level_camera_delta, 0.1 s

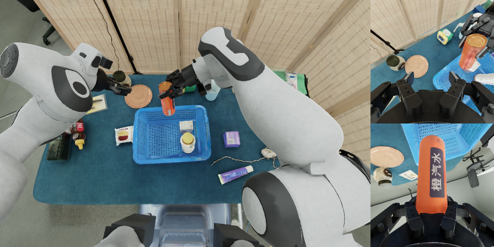R -100 591 368, -88 42 -23, 10 -32 -94, 52. L -248 543 363, 29 87 41, 82 -1 -57, 74. Camera 858, -1 93 36, 100 1 0

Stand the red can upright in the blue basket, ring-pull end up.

R485509472514493501501 L500500500500500500499
